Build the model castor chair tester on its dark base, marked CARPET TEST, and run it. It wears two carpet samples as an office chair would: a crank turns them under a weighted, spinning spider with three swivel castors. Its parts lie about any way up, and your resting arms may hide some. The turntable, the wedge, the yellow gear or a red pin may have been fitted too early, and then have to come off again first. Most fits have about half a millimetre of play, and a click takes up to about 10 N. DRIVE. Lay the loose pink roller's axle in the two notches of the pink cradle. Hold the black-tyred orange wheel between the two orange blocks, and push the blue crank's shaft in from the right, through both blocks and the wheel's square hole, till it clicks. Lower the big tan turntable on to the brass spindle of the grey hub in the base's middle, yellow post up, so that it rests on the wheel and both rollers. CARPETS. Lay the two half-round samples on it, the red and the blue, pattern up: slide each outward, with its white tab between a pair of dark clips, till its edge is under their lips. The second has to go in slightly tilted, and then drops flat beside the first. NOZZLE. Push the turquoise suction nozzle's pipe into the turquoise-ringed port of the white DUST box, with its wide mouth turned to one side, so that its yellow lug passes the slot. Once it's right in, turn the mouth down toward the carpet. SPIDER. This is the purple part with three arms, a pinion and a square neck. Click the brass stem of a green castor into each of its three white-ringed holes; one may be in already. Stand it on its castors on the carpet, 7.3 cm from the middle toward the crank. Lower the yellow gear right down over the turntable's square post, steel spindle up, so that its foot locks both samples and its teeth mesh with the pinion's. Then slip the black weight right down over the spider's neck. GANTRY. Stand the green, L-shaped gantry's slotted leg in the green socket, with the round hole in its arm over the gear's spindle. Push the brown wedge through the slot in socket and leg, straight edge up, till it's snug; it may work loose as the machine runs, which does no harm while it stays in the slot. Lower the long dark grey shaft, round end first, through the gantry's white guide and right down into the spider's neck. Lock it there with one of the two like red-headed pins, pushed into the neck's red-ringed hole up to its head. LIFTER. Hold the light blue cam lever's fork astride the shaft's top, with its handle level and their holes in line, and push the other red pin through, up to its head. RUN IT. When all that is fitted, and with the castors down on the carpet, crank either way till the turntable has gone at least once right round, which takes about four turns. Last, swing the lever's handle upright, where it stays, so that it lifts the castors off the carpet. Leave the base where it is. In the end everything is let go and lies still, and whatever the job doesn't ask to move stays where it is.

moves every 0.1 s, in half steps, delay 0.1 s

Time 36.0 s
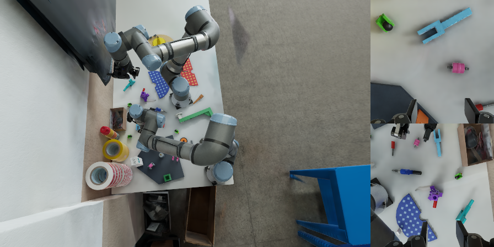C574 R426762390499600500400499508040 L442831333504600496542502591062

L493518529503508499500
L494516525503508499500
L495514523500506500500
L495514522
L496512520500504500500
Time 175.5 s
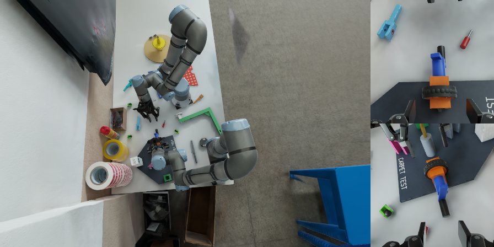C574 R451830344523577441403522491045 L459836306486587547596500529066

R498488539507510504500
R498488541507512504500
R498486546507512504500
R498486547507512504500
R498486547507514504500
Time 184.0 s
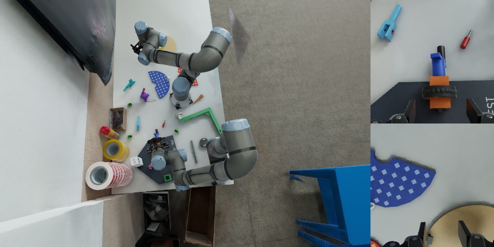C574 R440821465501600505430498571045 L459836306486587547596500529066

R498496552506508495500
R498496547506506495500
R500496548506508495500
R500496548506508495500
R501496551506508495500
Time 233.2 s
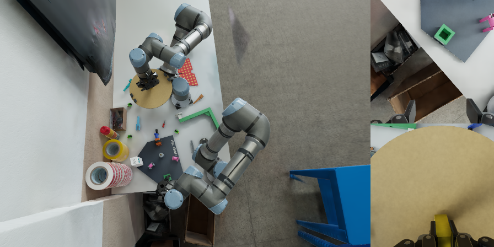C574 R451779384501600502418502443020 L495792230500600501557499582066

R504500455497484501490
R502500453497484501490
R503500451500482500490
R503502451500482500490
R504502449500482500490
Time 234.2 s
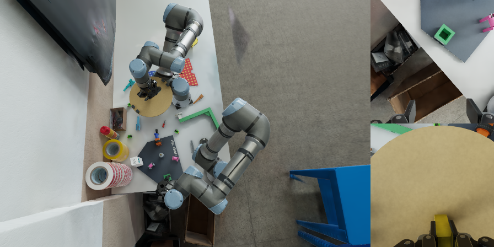C574 R452779371501600502429502429020 L495792230500600501557499582066

R505504451498482499490
R505504449498482499490
R505504449498482499490
R505504449498482499490
R506504456500484500490
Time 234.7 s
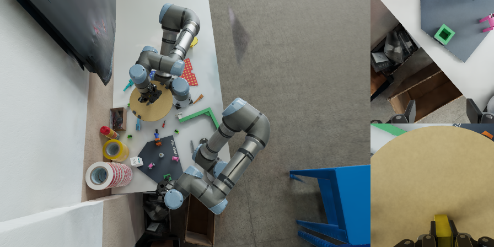C574 R452780364501600502436502423020 L495792230500600501557499582066

R506506456500484500490
R506506456500484500490
R504506453498482499490
R505508451497482501490
R505508449497482501490
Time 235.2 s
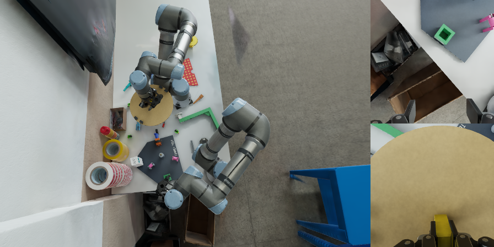C574 R453781357501600502443502418020 L495792230500600501557499582066

R505508449498482499490
R505510449498482499490
R506510456500484500490
R506510456498484499490
R506510454498484499490
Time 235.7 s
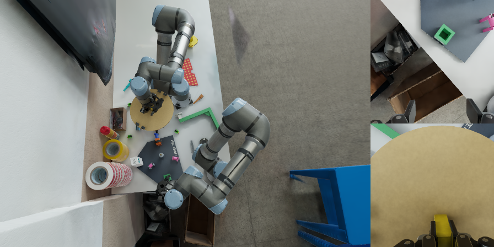C574 R454783350501600502450502413020 L495792230500600501557499582066

R506512454498482499490
R507512452498482499490
R507514452500482500490
R507514452500482500490
R507514452500482500490
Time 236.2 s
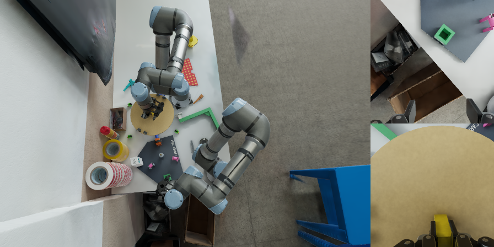C574 R455784343501600501458502409020 L495792230500600501557499582066

R506512454498482499490
R506512454498484499490
R506512454498484499490
R509514452498484499490
R509514452498482499490
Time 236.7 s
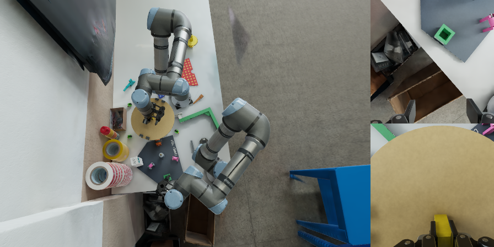C574 R455787337501600502466502406020 L495792230500600501557499582066

R509514450498482499490
R509514450498482499490
R507514450498482499490
R509514452498484499490
R508514454498484499490
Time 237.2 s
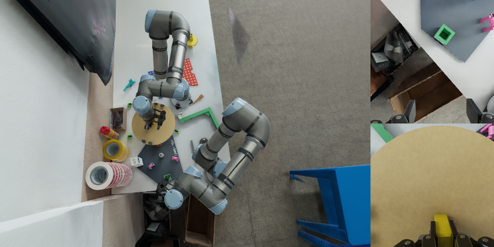C574 R457789330501600502475502403020 L495792230500600501557499582066

R508516454498484499490
R508516454498484499490
R509516452497484501490
R509516452497482501490
R509516452497482501490
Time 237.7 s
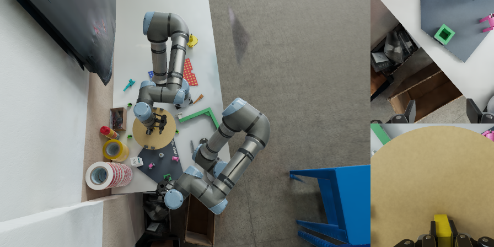C574 R458792323501600502483502401020 L495792230500600501557499582066

R507516452498482499490
R508516454498484499490
R508518454498484499490
R508518454498484499490
R508518454498484499490
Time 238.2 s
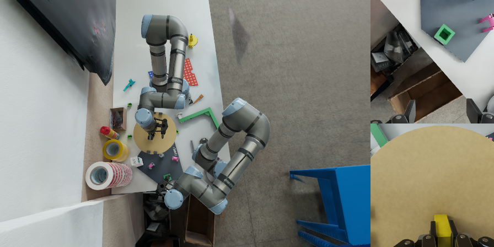C574 R459795317501600501492501400020 L495792230500600501557499582066

R509518452498484499490
R511518453498484499490
R511520453498484499490
R511520453498484499490
R510518455497484501490
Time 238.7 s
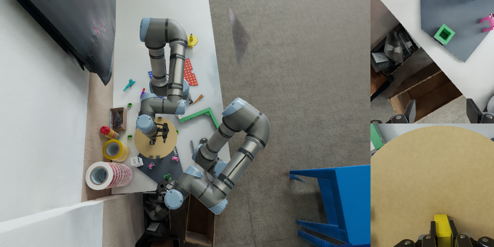C574 R460798310501600501500501400020 L495792230500600501557499582066

R510520455497484501490
R509520457497484501490
R507520456497484501490
R508520454498484499490
R508520454498484499490
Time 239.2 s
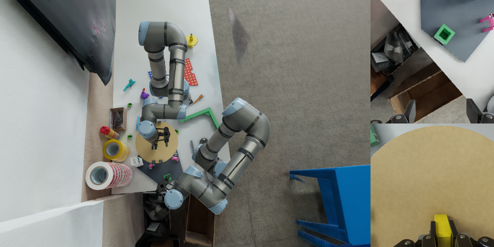C574 R461802304500600501508501400020 L495792230500600501557499582066

R510522455498484499490
R510522455498484499490
R509522457498486499490
R509522457498486499490
R509524459498486499490
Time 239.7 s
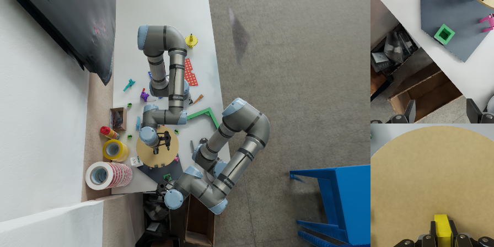C574 R463805297500600501516501401020 L495792230500600501557499582066

R511524459498486499490
R510524461497488501490
R509524463497488501490
R508522467497490501490
R505520470498490499490
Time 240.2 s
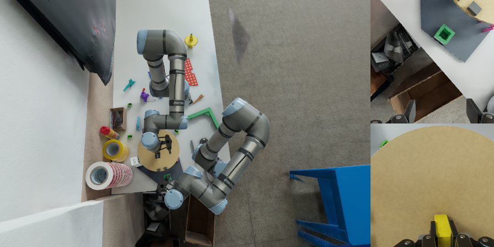C574 R464809292500600500523500403020 L495792230500600501557499582066

R506518473498490499490
R506516475498492499490
R505512478498494499490
R505512485
R504512489
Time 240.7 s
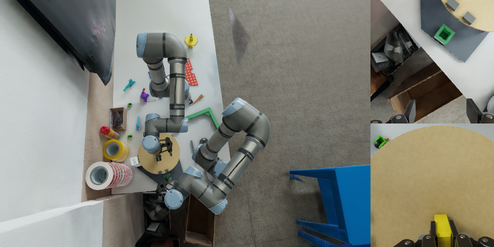C574 R465813288500600500527500404020 L495792230500600501557499582066

R502512492
R502514494
R501514496
R501514496500498500490
R503512497
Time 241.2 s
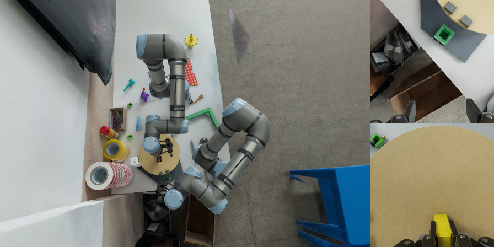C574 R465814287500600500527500404020 L495792230500600501557499582066

R503512499
R503510499
R501510498
R501508498
R501508498
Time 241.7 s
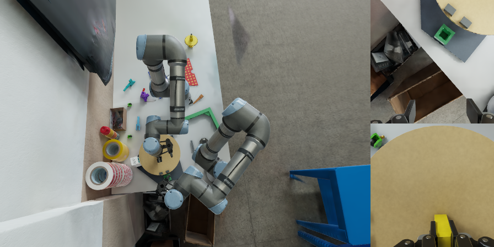C574 R465816287500600500528500404020 L495792230500600501557499582066

R501508498
R501508498
R501508498
R501508498
R501508498
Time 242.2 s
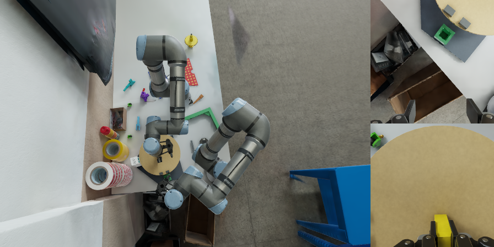C574 R465818287500600500528500404020 L495792230500600501557499582066

R501508498
R501506498
R501504498
hold
hold
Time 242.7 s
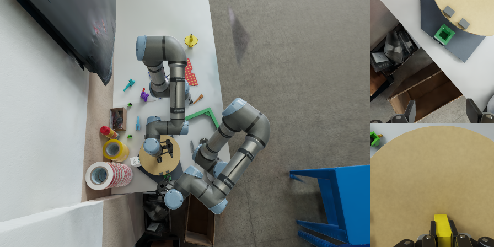C574 R465819287500600500528500404020 L495792230500600501557499582066

hold
hold
R502506501
R504512501
R502514501
R502514501
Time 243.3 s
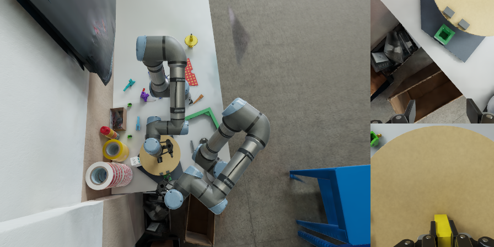C574 R465819287500600500528500404020 L495792230500600501557499582066

R502512501
R500512500
R500512500
R500512500
R500516500
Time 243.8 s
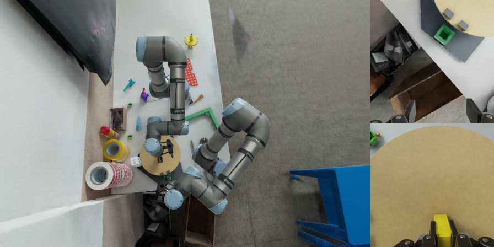C574 R465821287500600500528500404020 L495792230500600501557499582066

R499518502
R499518502
R499518502
R500518500
R500516500
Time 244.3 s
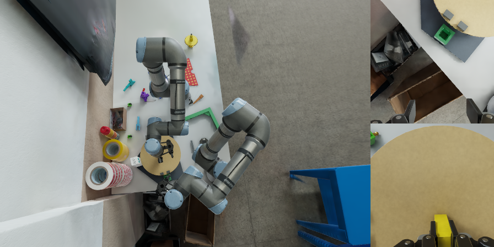C574 R465824287500600500528500404020 L495792230500600501557499582066

R500516500
R500512500
R500510500
R500510500
R500508500
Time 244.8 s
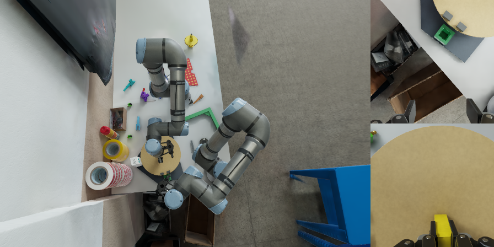C574 R465826287500600500528500404020 L495792230500600501557499582066

R500508500
R500508500
R500508500
R500508500
R500508500
